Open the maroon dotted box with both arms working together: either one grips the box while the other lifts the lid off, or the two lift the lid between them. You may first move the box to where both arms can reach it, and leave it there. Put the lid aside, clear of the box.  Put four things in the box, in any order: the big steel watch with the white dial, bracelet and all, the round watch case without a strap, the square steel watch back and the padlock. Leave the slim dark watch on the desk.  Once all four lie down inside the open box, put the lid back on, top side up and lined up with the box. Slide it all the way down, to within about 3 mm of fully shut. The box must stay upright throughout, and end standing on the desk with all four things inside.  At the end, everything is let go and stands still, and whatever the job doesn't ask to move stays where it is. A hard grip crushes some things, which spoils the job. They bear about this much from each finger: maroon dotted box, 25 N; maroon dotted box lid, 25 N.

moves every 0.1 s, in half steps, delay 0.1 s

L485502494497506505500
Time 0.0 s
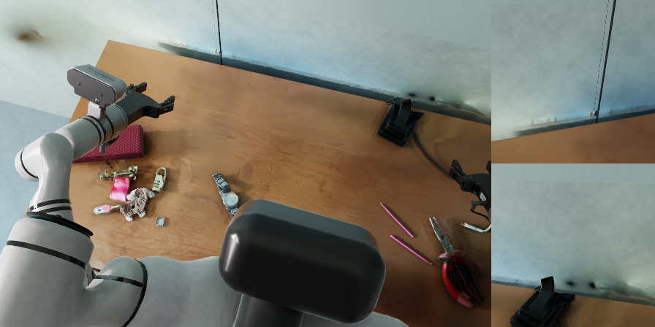C568 R611727342500558581600502498064e575688238 L454729383540560570588497452065e434688275

L468502487495512510500
L433502476491526522495
L407502468487536530495e387448534
L382500463485542537493e379430542
L377502459484546539495
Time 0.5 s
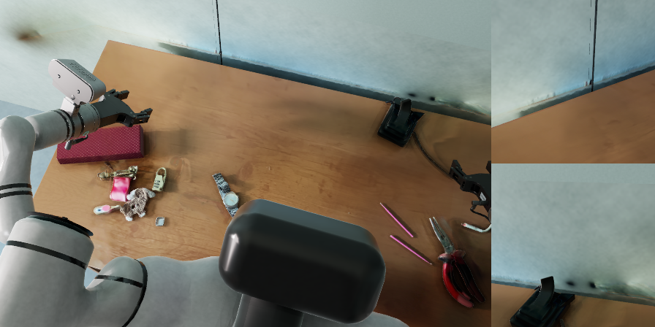C568 R611727342500558581600502498064e575688238 L441731376543572555575506434060e419681281

L376500457482546540493
L379498458482546540495
L377498461484546539493
L377498461484546539495
L393496464484540535494
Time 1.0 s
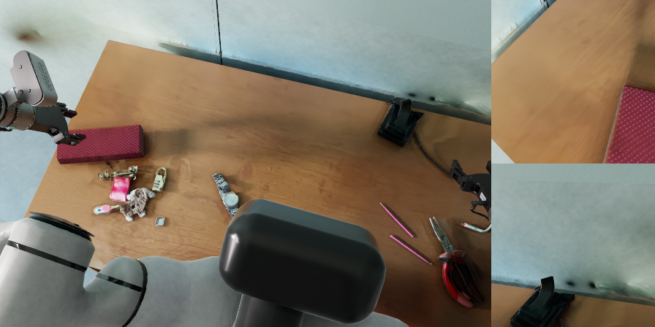C568 R611727342500558581600502498064e575688238 L410733364531591526536514408050e401662293

L408496472487534530500
L437496481490522520500
L456496489494514513500
L480498496498508507500
L493498498
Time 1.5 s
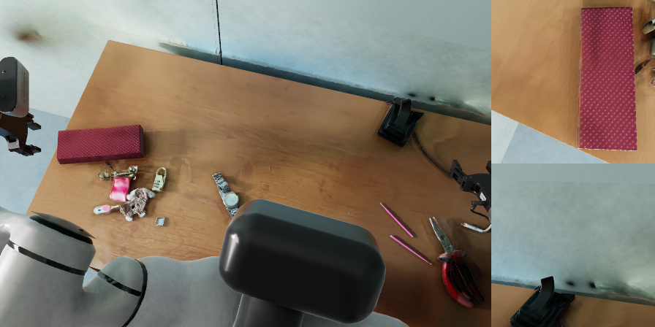C568 R611727342500558581600502498064e575688238 L392733358517598511511509401045e398653300

hold
hold
hold
hold
R480502503499494496500 L499522504495500504500
R461506503497488491500 L501542510491502509500
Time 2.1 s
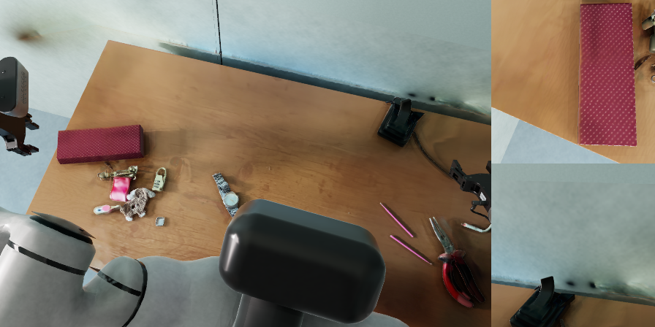C568 R611727342500558581600501499064e574688238 L392733358515598511511509401045e399653301

R418512506492474482493 L508564516489504512500
R391518507488466477493e500498481 L511578520489504512500
R371518511487460473489e505498484 L515568512492502507500
R384518505487460468493 L523548511
R379518509487460468490 L532524508
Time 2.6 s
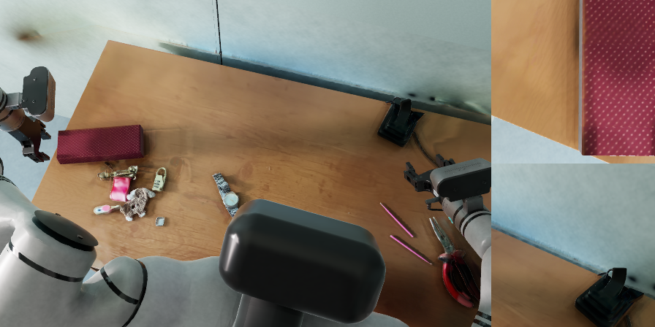C568 R586731344491566575595484526055e573689237 L392748360507600502510501400045e407656310

R369516512488458470493 L541510503501500497500
R368514515488458470490e511500540 L561502505505502496500
R370514514488458470493e520496554 L571504499505500496500
R378514513489456468490 L587506501506502494500
R376516514487458468494 L591506501506502494500
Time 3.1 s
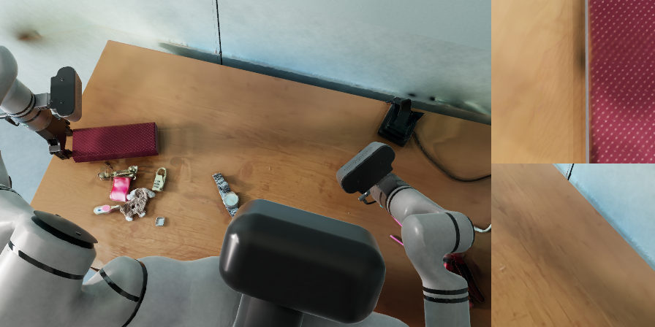C568 R553736347484577562572466561041e571688248 L406750363509599506510506401045e408661306

R366514515488458470491 L593506507506510494500
R366512515490456470493e499464623 L590504512506518494500
R380510515491460472491e493452625 L592504516506522494500
R396508516493462473494 L599502518508522493500
R420510514495470478494 L602500515508522493500
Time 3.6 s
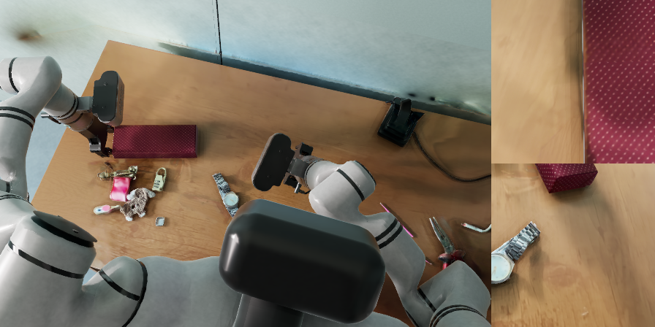C568 R522740349486587547536460584028e568682273 L429751365515598511499511401045e412668304

R432512512495476485500e470446575 L601500511508524493500
R453522518497488492500e477454556 L595500506508522491500
R465530527 L587500503506520492500
R477536525 L568502501504516494500
R477534518 L555500501505512496500
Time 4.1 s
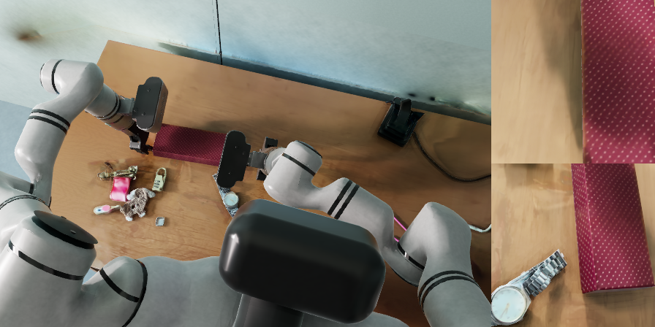C568 R509747354489590542521460589024e561671288 L451751367523596513482517403045e418672305

R485516511 L530500501503506497500
R493502504 L513500502
R496500499
hold
hold
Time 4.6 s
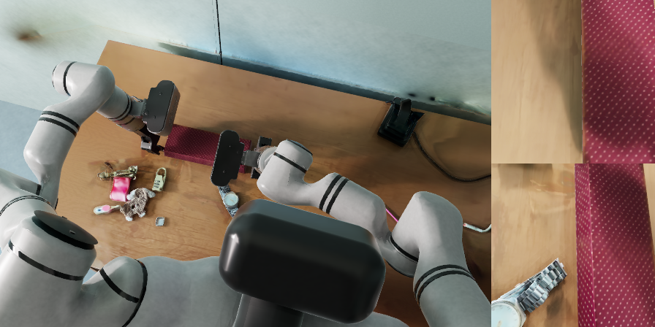C568 R507750356488590543521460589024e559669291 L456751367525596513478519404045e420673305

hold
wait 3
R494498500500498500500 L499494498501498502500
R490498501 L498490494
R486498503 L504494492
R484498503e490474520 L506500492
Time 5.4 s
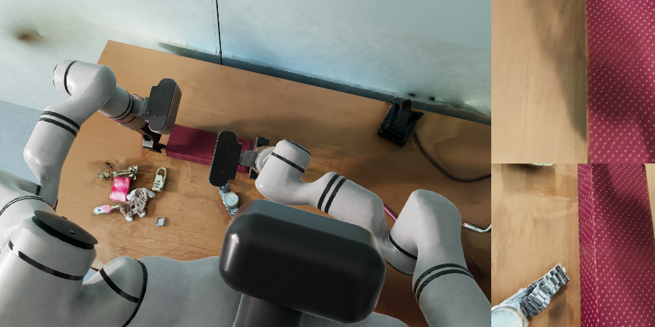C568 R505750355488590542520461590024e558668291 L457749367525596515479520404045e420673305

R477498506e484472522 L518500492
R470494510 L528500491
R471492508 L526502489
R470492504502494506500 L524500490
R471484501502494506500 L523494488496502495500
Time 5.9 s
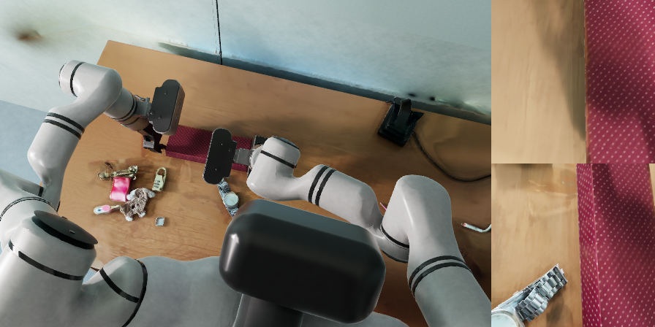C568 R505751356492591542520461590024e555663295 L457749367522596516480520404045e420673305

R471478501503496508500 L523486488496502495500
R469466502503496508500e506472519 L522474491498504494500
R470460504503496508500e508464525 L523466494498504494500
R471452508504494507500 L523460494498502494500
R474450504503496508500 L527456493500504494500
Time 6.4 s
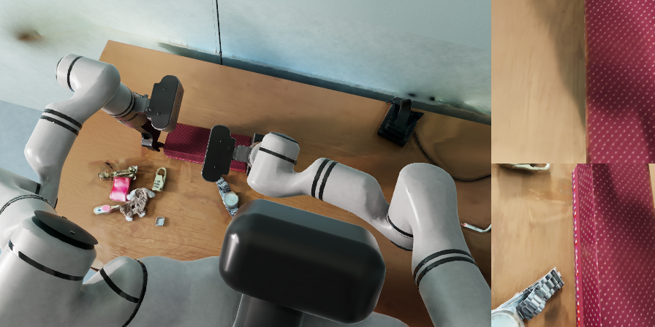C568 R505746356492591541520461590024e556659298 L456745367521597515480519404045e420672306

R473454503502496506500 L527460491500504494500
R472460505502496506500 L525466492498504494500
R472474503503496508500e502476512 L525480492498504494500
R473484503503496508500e503480509 L525490494498504494500
R472488503503494508500 L525496492498504494500
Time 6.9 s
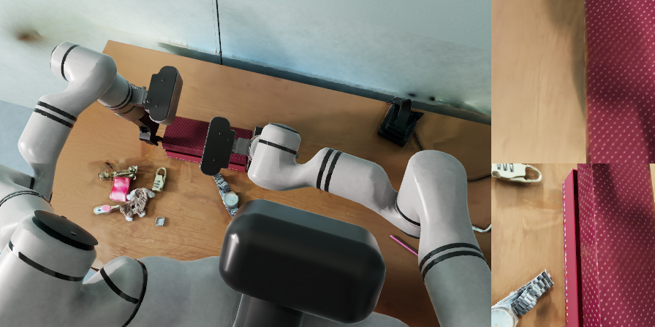C568 R505740356493591541520461590024e558655300 L457738367521597515480520404045e418670307

R470488504503496508500 L523496492498504494500
R469490502503496508500 L522496491498504494500
R469490502503496508500 L522496491498504494500
R469490502503496508500 L522496491498504494500
R469490502503494508500 L522496491498504494500
R486492515503496508500 L540498506497504492500
R501492529503496508500 L555498520497504492500
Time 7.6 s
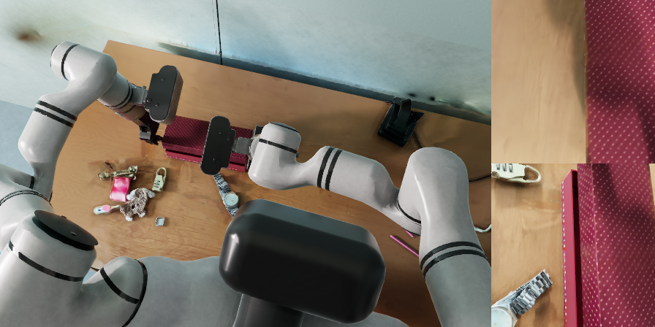C568 R505740356492591541520461590024e559653301 L457738367521597515480519404045e420670309

R533492554503500508500 L585498547499508492500
R549492570503502508500 L604498564500508494500
R554492573503504508500 L608494570500508494500
R545492565503502508500 L601496561500508494500
R522506547503500508500 L577508540501506496500
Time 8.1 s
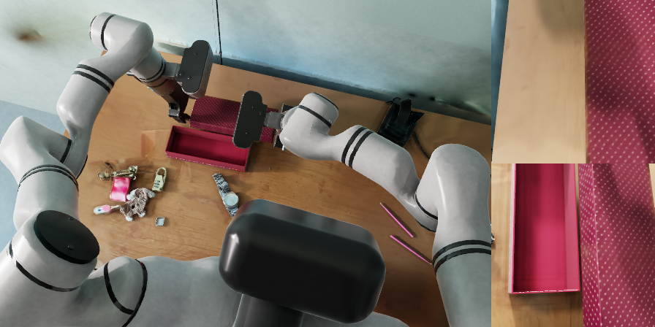C568 R521740370493591541521461590023e563652301 L472739381523596514478519404045e432665321

R504520530503500508500 L558520523501506496500
R480540511501500508500 L535544503499504496500
R472554505503498508500e459520491 L528558495
R468544500502496506500 L522548491
R467524503502496506500 L522530491
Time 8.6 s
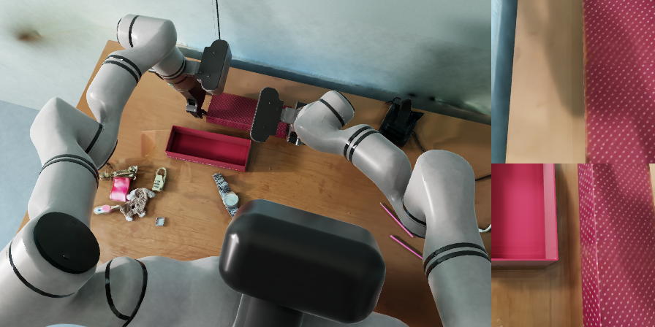C568 R527750375494591541522461589023e560655300 L478749387523596514476520405045e442663326

R468506504503498508500 L522510495
R467498503503498508500 L521502493498502494500
R470492504503498508500 L523496494498502494500
R470492504503496508500 L523496492
R470492504503496508500 L523496492
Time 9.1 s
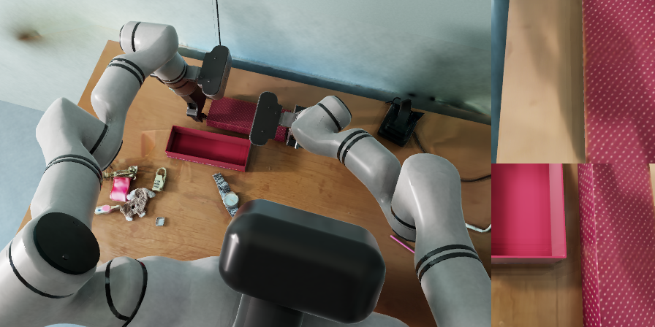C568 R527753374494591541522461589023e557656300 L478752387523596514476520405045e444663326

R470494504503498508500 L523496492
R470492506504498507500 L523496492
R470492506504498507500 L523496492
R470492504503496508500 L523496492
R478494503503496508500 L513496496
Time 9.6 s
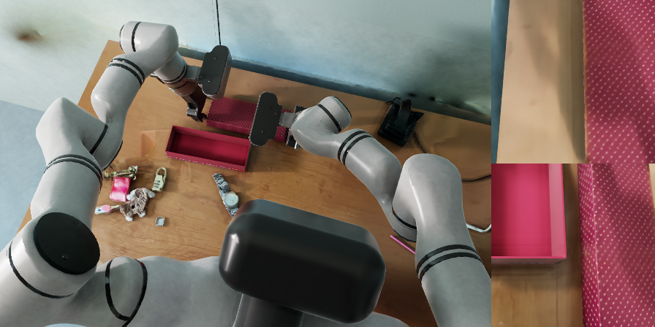C568 R527753374494591541522461589023e557656300 L478752387523596514476520405045e444663326

R487494500503498508500 L503496497
R496492499504498505500 L497496499
R506494500 L492498501
R509472501 L492484503
R511448501 L494470502
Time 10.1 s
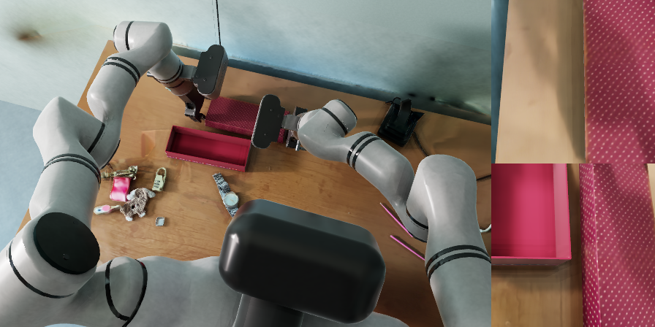C568 R526751373490590542522461589023e564656299 L478751386525596513475519405045e443662326

R540440489503498501500 L490448501
R568446471 L482434496
R609448455502500499500 L470430491
R624444448503500501500 L464436487499500498500
R608458458 L468454487
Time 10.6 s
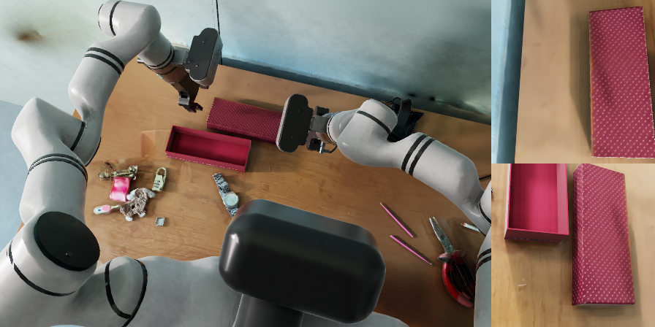C568 R537737365486589543521460589023e585650297 L475737385527595513475520405045e436661325

R581472471502502499500 L474468492
R536484488 L486484496
R518494498 L492496501
R503498501 L494500500
R501498502 L496500499
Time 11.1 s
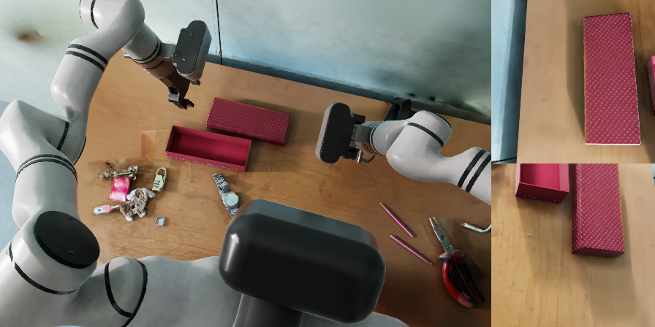C568 R550733360486589544521460589023e599646290 L472731384528595513476520405045e431660324

L496500499
L496500499
L496500499
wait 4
L490504476497498503500
L482508453496496506500
L466520410493494511500
L458528379492494513500
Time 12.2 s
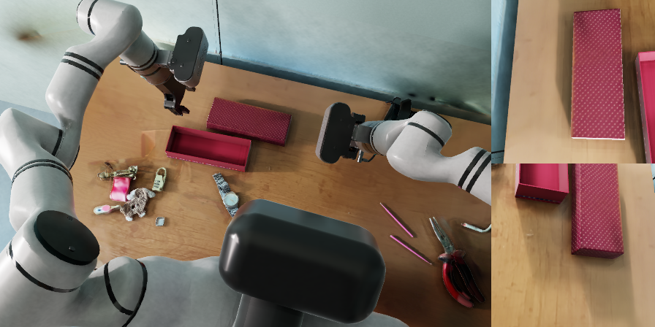C568 R550732360486589544521459589023e599646290 L469731378524596512478518404045e428663320

L452532362489494516493
L451530365489492516493
L453528366491492516493
L453528366491490516500
L457528371490490514495
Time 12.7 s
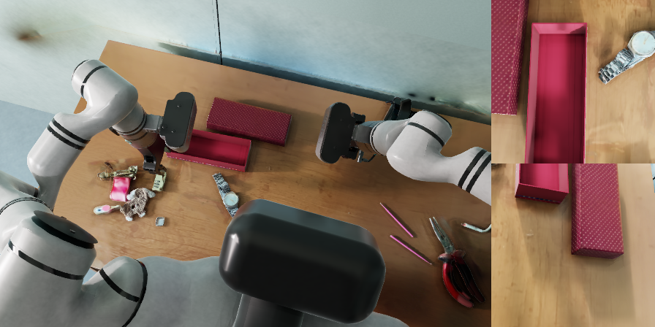C568 R550732360486589544521459589023e599646290 L457738345510599506483508402037e418673302

L456526375490492514500
L468518405491494509500
L480512435494496506500
L492506471
L498504488e492494496
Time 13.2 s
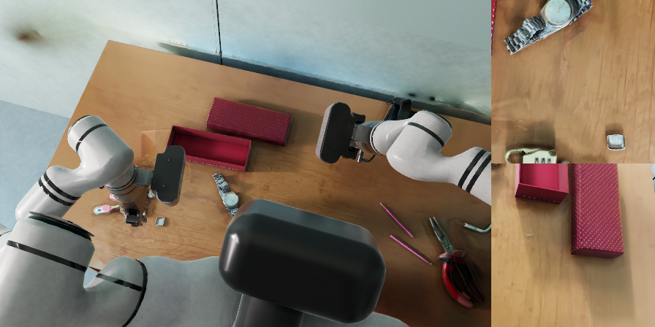C568 R550732360486589544521459589023e599646290 L449742322500600500488500401033e414677288

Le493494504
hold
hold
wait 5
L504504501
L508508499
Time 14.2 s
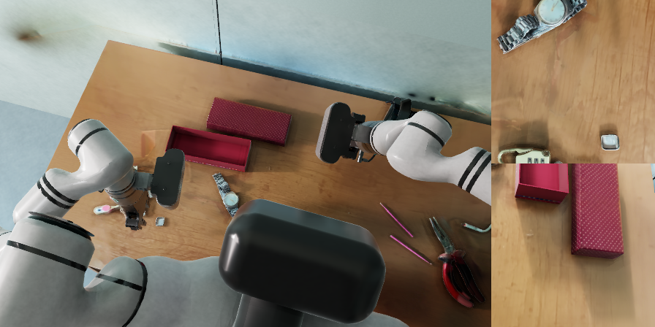C568 R550732360486589544521459589023e599646290 L449742321500600500488500401033e413677287

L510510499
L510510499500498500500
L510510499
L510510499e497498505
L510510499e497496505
